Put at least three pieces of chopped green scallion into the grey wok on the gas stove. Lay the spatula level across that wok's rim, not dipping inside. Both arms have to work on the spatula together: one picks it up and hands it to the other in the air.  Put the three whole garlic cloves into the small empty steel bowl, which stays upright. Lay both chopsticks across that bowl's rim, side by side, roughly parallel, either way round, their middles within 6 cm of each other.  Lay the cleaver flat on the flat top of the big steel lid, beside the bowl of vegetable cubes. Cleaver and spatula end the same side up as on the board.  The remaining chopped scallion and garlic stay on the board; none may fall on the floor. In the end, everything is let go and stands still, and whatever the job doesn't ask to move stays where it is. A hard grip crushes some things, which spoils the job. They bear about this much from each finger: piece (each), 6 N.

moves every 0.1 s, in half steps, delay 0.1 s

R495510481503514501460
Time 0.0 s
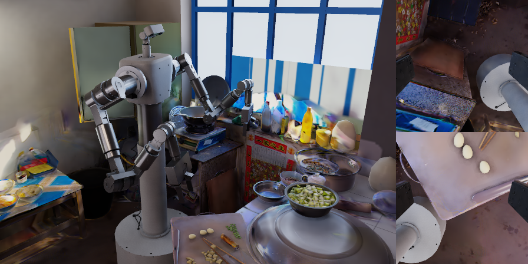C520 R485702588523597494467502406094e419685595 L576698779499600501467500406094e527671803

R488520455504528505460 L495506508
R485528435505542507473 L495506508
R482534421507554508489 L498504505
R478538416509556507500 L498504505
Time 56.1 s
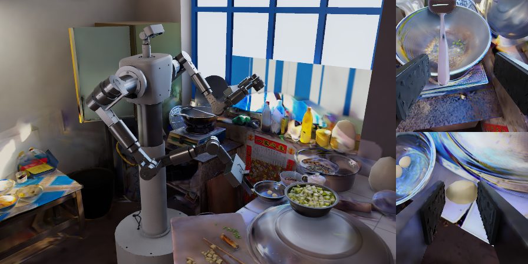C520 R570721638564577499484512402030e445681625 L544660848448562559575500566062e531660783

R586510584484460480500
R581512583487462481500
R566526563491472486500
R553536545494480489500
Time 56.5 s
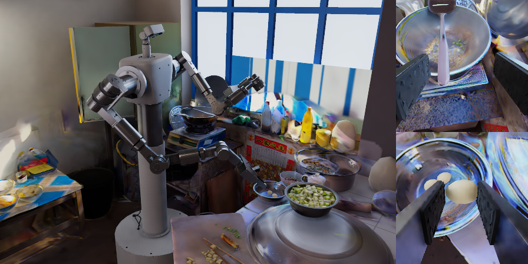C520 R587724654572568511512502401030e453676626 L544660848448562559575500566062e531660783

R541548524496490495500
R529556511
R526558507
R528558507
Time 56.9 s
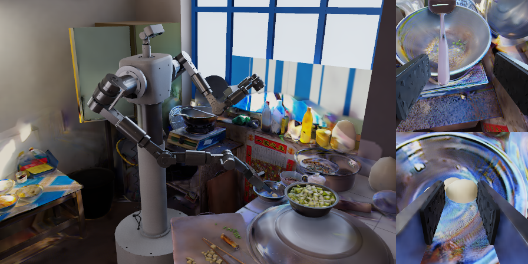C520 R594736658573567513517500401030e459671629 L544660848448562559575500566062e531660783

R514534503
R506500504
hold
hold
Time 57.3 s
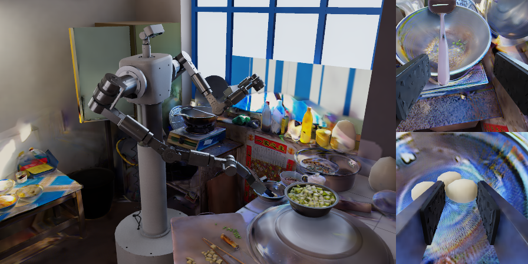C520 R596740659573567513517500401030e463668631 L544660848448562559575500566062e531660783

hold
hold
R500500500500500500511
R500500500500500500511
R500500500
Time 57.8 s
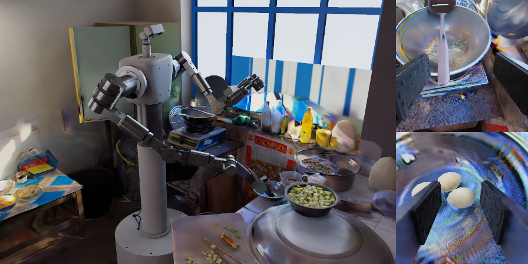C520 R596740659573567513517500401040e463668631 L544660848448562559575500566062e531660783

hold
hold
hold
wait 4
R486472497500500500480
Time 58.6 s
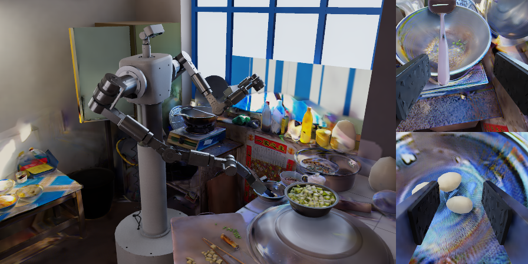C520 R596740659573567513517500401040e462670630 L544660848448562559575500566062e531660783

R473442495500500500480
R462426490500500500493
R453424477501502502500
R433444444504514511500
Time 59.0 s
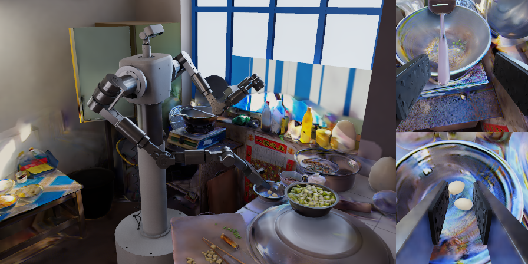C520 R589725658573567513517501401022e455675626 L544660848448562559575500566062e531660783

R415468412506526523500
R416482392507528525500
R418492387509528524500
R428500377509528524500
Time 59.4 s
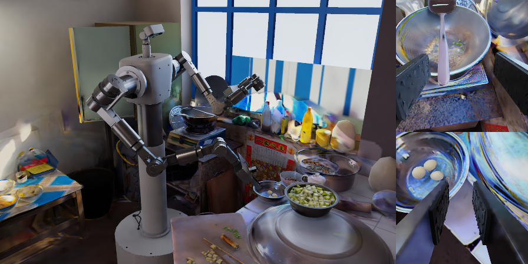C520 R571720636561579504496509400022e449678619 L544660848448562559575500566062e531660783

R435502375506528523500
R437504374506528523500
R436506372507528525500
R436504372509530524500
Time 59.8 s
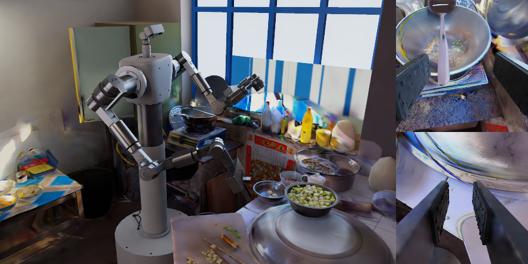C520 R556721609546589497473511404022e447677608 L544660848448562559575500566062e531660783

R437504374509530524500
R437504374507528525500
R436504377507528525500
R437504374509528524500
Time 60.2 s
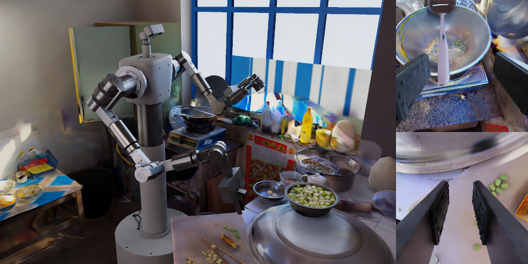C520 R543723582527596495451510413022e449672596 L544660848448562559575500566062e531660783

R437506374509528524500
R444522388508528523500
R452534405507526519500
R457548418505522519500
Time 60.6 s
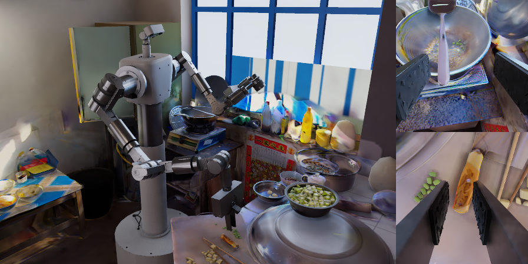C520 R531728559509600498433505426022e452664584 L544660848448562559575500566062e531660783

R462556426505520519500
R479554454503512509500
R491556482
R497530491
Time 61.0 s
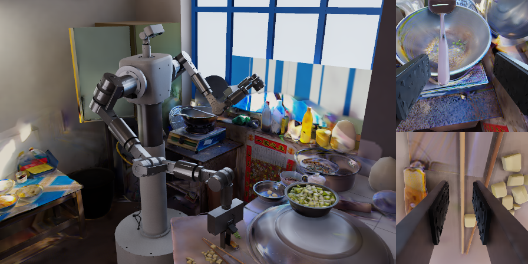C520 R525739547501600500426500433022e454659579 L544660848448562559575500566062e531660783

R497506499
hold
hold
hold
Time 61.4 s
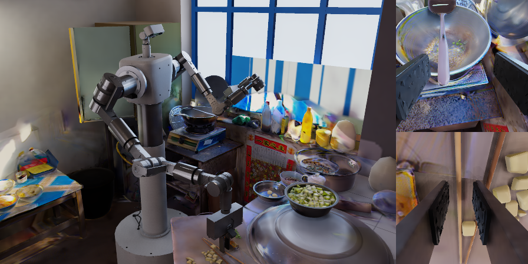C520 R525741547501600500426501433022e454660580 L544660848448562559575500566062e531660783

hold
R501502502
R501504502
hold
R501502502
R499504503
hold
R501502502
R501502502
hold
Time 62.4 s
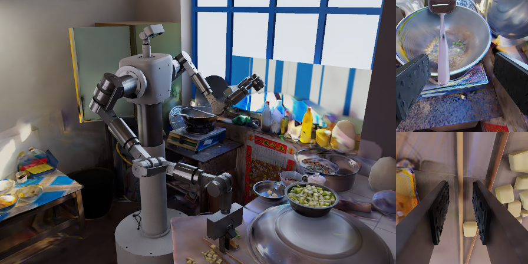C520 R525742547501600500426500433022e454660580 L544660848448562559575500566062e531660783

R500502500
R501504502
R501506502
R500506500
R500504500
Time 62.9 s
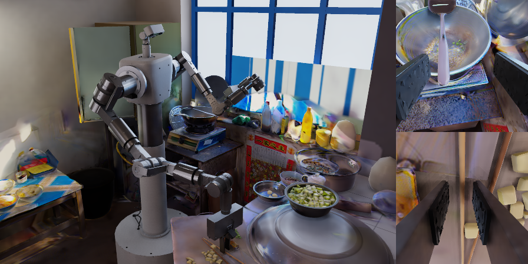C520 R525742547501600500426501433022e454660580 L544660848448562559575500566062e531660783

R500504500
R500506500
R500506500
R500504500
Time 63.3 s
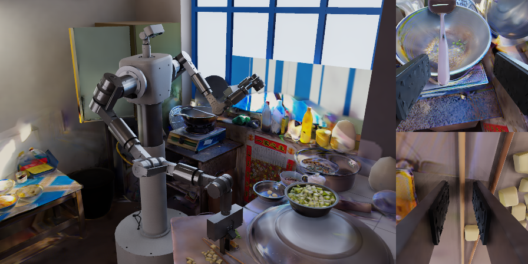C520 R525743547501600500426501433022e454660580 L544660848448562559575500566062e531660783

R500506500
R500506500
R500504500
R500504500
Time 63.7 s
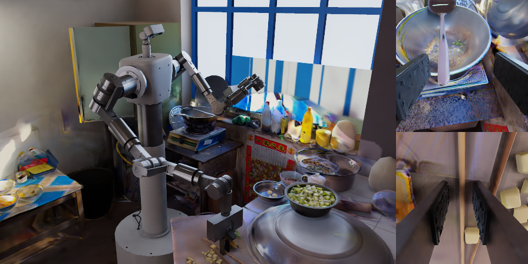C520 R525744547501600500426501433022e454660580 L544660848448562559575500566062e531660783

R500506500
R500500500
R500500500
hold
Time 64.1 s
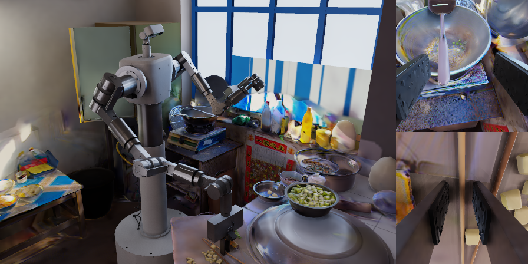C520 R525744547501600500426501433022e454660580 L544660848448562559575500566062e531660783

R500500500
R498498501
R498496501
hold
R500500500500500500479
R500500500500500500479
hold
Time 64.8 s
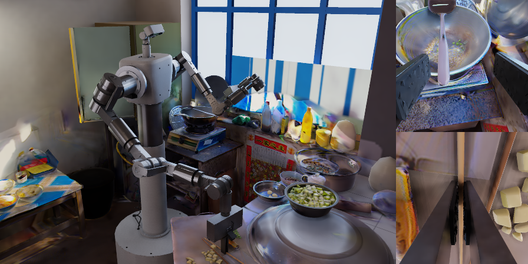C520 R525744548501600500426501433003e454660580 L544660848448562559575500566062e531660783

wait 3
R500472500
R500444500
R509436514501502497498
R517436530502504495498
